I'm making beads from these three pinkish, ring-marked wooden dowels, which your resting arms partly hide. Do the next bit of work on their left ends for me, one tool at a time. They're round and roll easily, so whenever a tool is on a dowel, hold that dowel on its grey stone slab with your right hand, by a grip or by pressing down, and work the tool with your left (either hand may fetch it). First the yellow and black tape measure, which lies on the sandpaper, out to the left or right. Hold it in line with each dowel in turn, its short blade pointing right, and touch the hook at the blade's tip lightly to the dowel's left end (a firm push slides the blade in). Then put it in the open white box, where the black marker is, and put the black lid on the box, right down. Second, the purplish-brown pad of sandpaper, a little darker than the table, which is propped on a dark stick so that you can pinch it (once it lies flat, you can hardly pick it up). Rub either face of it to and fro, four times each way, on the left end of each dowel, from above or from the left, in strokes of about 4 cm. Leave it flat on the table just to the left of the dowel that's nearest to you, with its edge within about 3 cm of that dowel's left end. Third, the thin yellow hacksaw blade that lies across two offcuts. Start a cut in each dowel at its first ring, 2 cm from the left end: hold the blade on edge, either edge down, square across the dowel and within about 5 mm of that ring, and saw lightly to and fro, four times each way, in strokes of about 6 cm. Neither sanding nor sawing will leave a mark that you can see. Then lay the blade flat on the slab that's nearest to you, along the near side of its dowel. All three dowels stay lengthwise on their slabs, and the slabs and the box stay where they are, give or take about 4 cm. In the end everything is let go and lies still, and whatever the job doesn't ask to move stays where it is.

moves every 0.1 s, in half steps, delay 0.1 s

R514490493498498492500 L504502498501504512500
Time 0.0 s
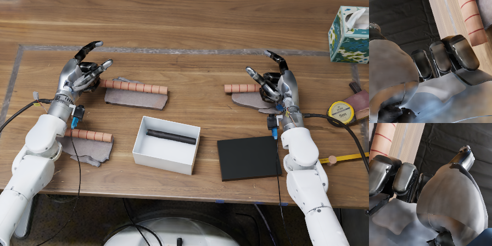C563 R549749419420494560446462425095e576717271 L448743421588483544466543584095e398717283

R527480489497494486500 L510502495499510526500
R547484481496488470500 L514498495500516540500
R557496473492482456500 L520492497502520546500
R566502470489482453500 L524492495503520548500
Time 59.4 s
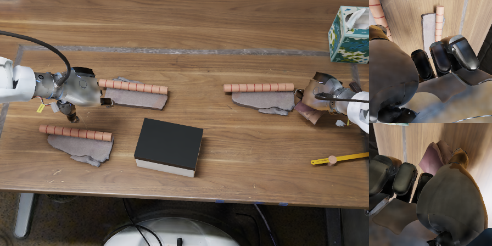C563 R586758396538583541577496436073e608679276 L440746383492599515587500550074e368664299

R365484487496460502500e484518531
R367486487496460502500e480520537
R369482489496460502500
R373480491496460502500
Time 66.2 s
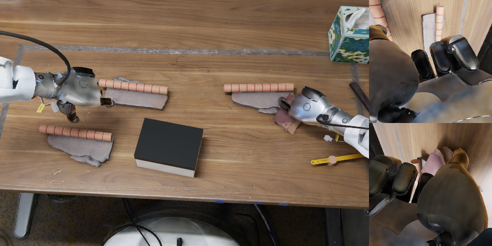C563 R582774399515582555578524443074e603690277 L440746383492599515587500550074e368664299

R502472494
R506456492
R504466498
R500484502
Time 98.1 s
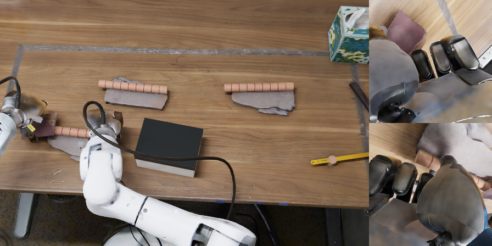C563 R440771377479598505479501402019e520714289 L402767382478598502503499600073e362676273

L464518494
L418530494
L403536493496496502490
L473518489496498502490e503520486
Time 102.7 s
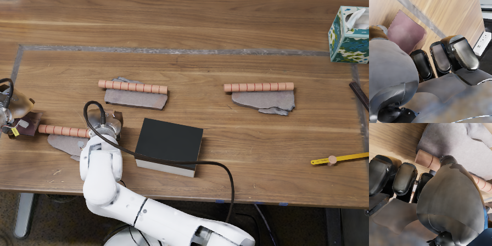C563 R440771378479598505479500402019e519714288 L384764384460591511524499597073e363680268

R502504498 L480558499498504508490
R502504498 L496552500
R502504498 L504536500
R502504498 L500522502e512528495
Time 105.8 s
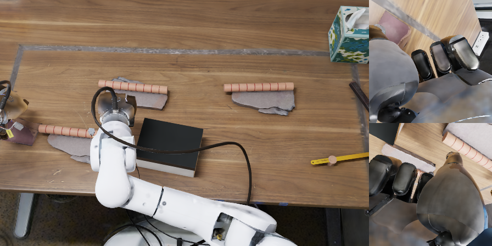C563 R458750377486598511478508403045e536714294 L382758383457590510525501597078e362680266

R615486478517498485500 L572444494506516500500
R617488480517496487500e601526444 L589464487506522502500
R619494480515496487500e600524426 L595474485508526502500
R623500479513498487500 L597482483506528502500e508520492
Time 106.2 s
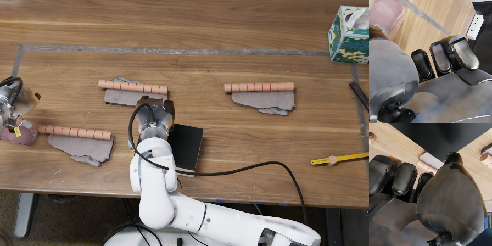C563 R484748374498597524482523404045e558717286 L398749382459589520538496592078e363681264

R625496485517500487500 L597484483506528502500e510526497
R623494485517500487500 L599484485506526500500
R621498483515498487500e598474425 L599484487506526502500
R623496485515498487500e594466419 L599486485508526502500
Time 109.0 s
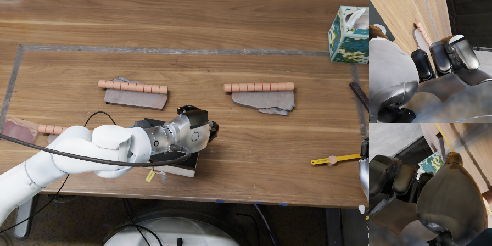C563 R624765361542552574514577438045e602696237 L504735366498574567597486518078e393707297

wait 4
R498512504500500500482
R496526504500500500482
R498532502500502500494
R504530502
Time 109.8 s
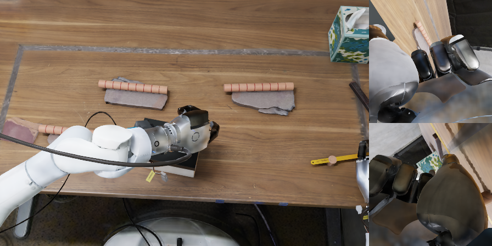C563 R623769361542552575514577438029e599699238 L504735366498574567597486518078e394707297

R506520506
R506514508
R505508512
R503506512
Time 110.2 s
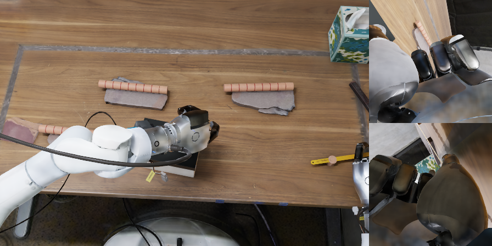C563 R623773363542552574514577438029e595704239 L504735366498574567597486518078e394707297

R501504510e484518497
R498506508e482518493
R510500501
R510500499
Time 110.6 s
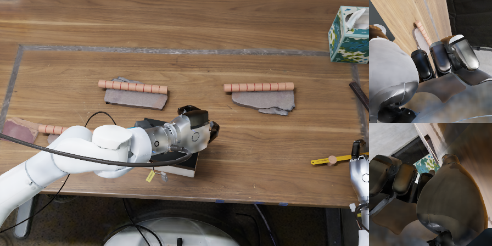C563 R623773365542552575514577438029e593707239 L504735366498574567597486518078e394707297

hold
hold
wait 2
R500500500500500500472
R500498500500500500472
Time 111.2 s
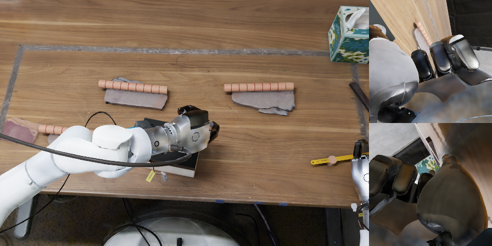C563 R623773364542552574514577438003e593707239 L504735366498574567597486518078e394707297

hold
hold
hold
hold
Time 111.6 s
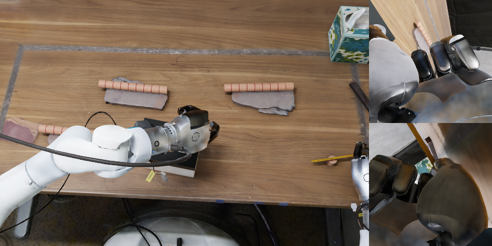C563 R623773364542552574514577438000e593706239 L504735366498574567597486518078e394707297

R502494500
R502488500
R500470500
R500456500e506484466
R498468500e499494474
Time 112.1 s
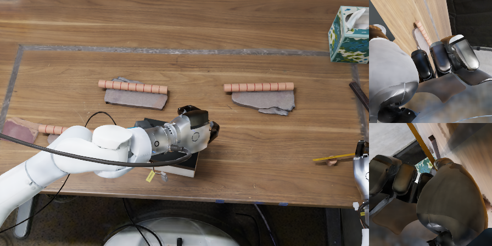C563 R623768365542552574515577438000e594705237 L504735366498574567597486518078e394707297

R504486498
hold
hold
hold
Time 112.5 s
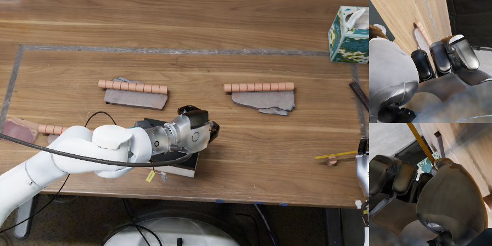C563 R623767364543552574514577438000e595703234 L504735366498574567597486518078e394707297

R486482505498498500500 L500500500500500500460
R476464507498496498500 L500500500500500500460
R443460521489476491500 L500500500500500500473
R414472531481456485500 L500500500500500500489
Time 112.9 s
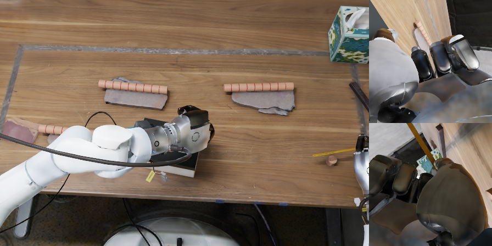C563 R618762366539554575521574436000e599698234 L504735366498574567597486518031e394707297

R400478537479450483500
R398486536477452483500e538444536
R394488536477452483500e530452544
R396482540477452483500
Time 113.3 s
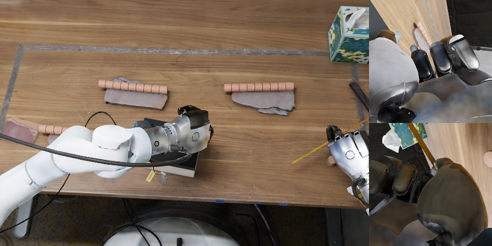C563 R596760373518564575552558438000e607686241 L504735366498574567597486518026e394707297

R396480546479452481500
R394484544479452481500
R394486544477452483500e496510580 L518500499
R394480548479452483500e485524595 L536498498
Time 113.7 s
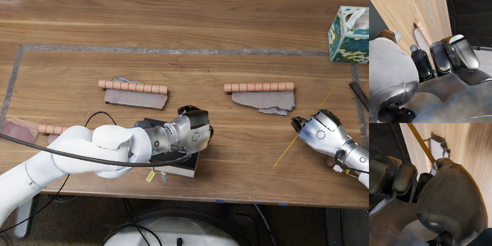C563 R574758380502575566579539453000e609682257 L505735367498574567597486518026e396708298

R397474552481454483500 L558496495
R397472554481452483500 L570498496
R393474552479452483500 L576498496
R395474554477454483500 L574500496
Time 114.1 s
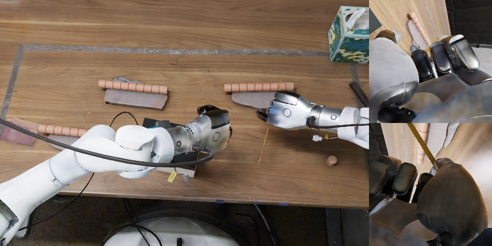C563 R552757388491585552595522480000e602684282 L519734366499574567597486518026e407710302

R412476547481460485500 L574500496
R430480538485468489500 L574502496
R455490526487478491500 L560512497
R469494518492484492500e466428572 L546520498
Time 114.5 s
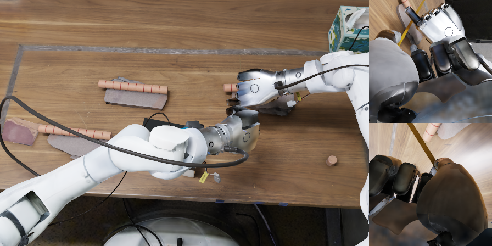C563 R535753395486591539599514502000e590679306 L533734365499574567597486517026e419712306

R495500510496492492500 L524526499
R516508503498498492500 L508524498
R510508497 L498516500
L498510498
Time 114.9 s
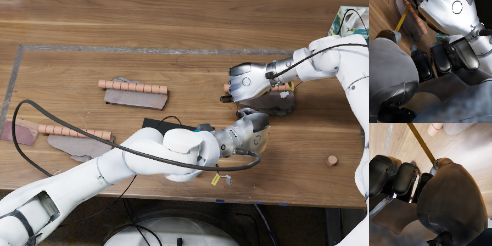C563 R534753396488592536599511506000e587672313 L536737365498574567598486517026e422712306

R504498502 L500506498
R502498504 L500504500
hold
hold
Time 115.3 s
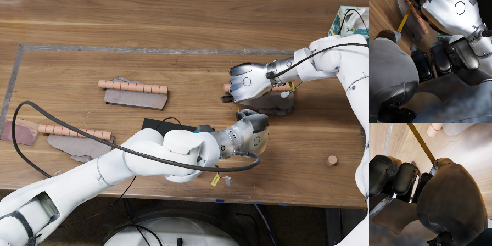C563 R534753397488592537599511505000e587672313 L536738365498574567597486518026e422712305

hold
hold
L500512502
L502524506496498500500
L500532502
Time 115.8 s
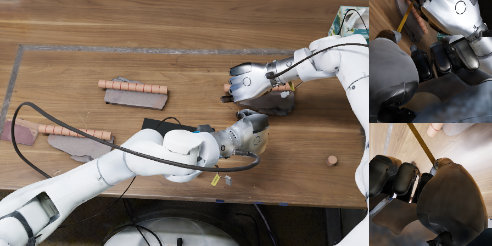C563 R534753397488592537599511505000e587672313 L536740366498575566597487518026e422713305

L502532496
L502530492
L500528492
L500516496
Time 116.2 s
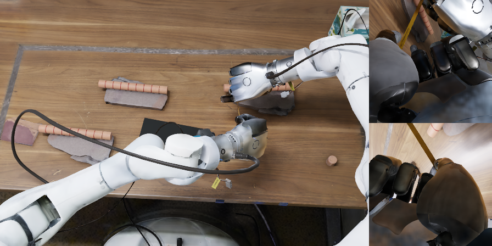C563 R534753397488592537599511505000e587672313 L537746365498575566597487519026e422714303

L500510496
L500504498
hold
hold
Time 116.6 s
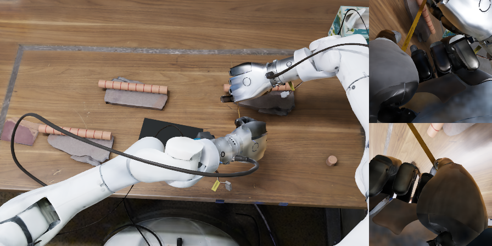C563 R534753397488592537599511505000e587672313 L537747365498575566597487519026e422714303

hold
L500500500502500500474
L500500500502500500474
hold
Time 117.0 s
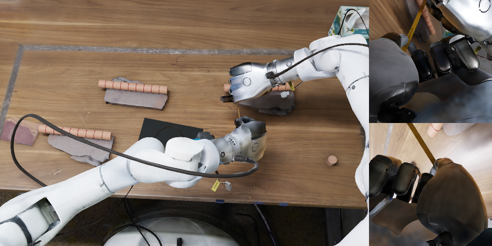C563 R534753397488592537599511505000e587672313 L536747365497575566597487519000e422714303

hold
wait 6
R502500500500500500540
R502500500500500500540
R502502500500500498529
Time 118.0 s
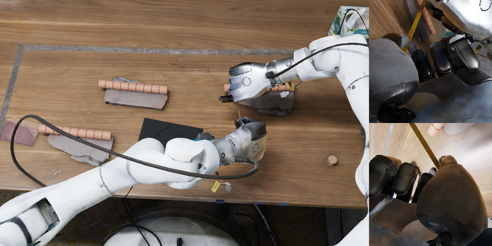C563 R534753397487592537599511505035e587671313 L537747364498575566597486518000e422714302

R502502498500500500512 L498500504
R500500498500500500505 L498500504
hold
hold
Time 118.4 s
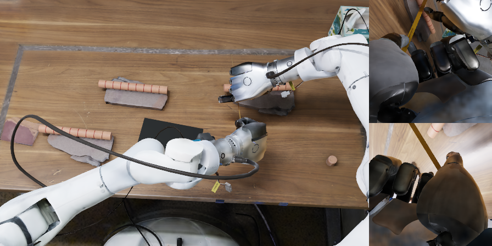C563 R534753397488592537599511505045e588671313 L537747364498575566597486518000e422714302

hold
R506472500498504502500
R512442499496508502500
R538442508492528506500
R559458511489544511500
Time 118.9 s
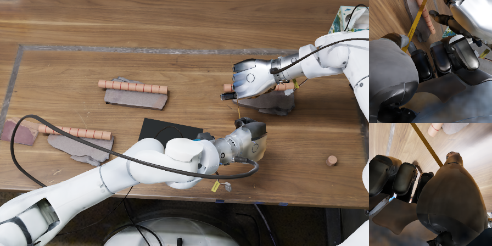C563 R537744397488593534599514495045e590670311 L537747364498575566597487518000e422714302

R573494512484550509500
R565510517483548511500
R553518519483548511500e517510477 L500502500
R547522519483552511500e520512471 L500506498
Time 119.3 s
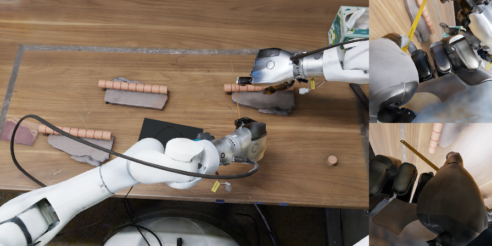C563 R549744400490596526589520459045e595672305 L537747365498575566597487518000e422714302

R543532518482550509500 L500510496
R539536514480548509500 L500516492
R533532520483548511500 L498520492502500500500
R533530522483548511500 L498520492
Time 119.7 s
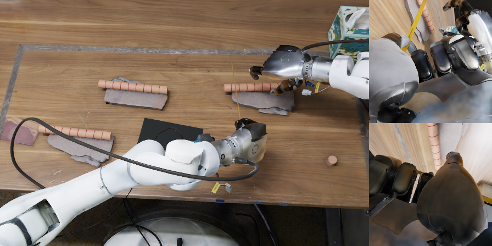C563 R556749405490598517566519427045e598676299 L537749365498574567597486519000e421715301

R531534520482548509500 L497522490502502502500
R529532522482548509500 L499518490
R525532521483548511500 L497520490
R525532521485548511500 L500520492502500500500
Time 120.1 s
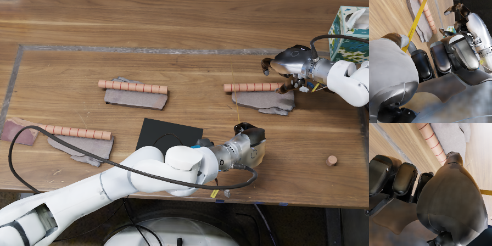C563 R562755410487599508534512407045e599681294 L537751363498573568597486518000e420716300

R525532519485548511500 L498520492
R521532519483548511500 L497522488
R517534517487538511500 L498520492502500500500
R515534517490530509500 L498520492
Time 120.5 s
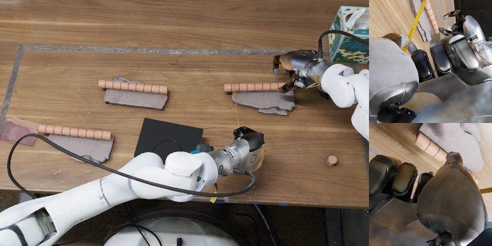C563 R567762414480598502502503400045e598685292 L536754363498571570597485518000e419717298

R515540511494516502500 L497520490
R510542505 L497520490502502502500
R506536500 L498516494
R506526500 L500516492
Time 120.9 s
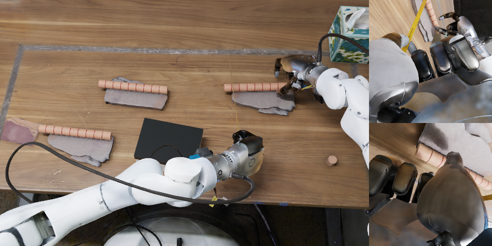C563 R569770415479598501495500400045e595688294 L536757361498571571597485517000e419717297

R504512502 L498508496
L498506496
L500504496
L500502496
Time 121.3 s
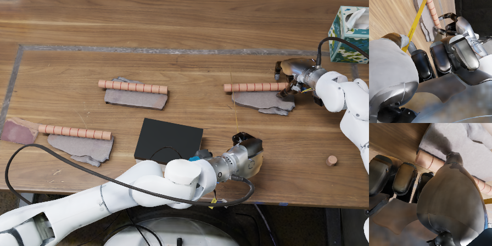C563 R569771416479598501495500400045e594689295 L536758361498571571598486517000e419718296

hold
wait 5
R498498498500500500463 L500506500502500500500
R498498498500500500463 L500512500
R498500498500500500489 L500514496
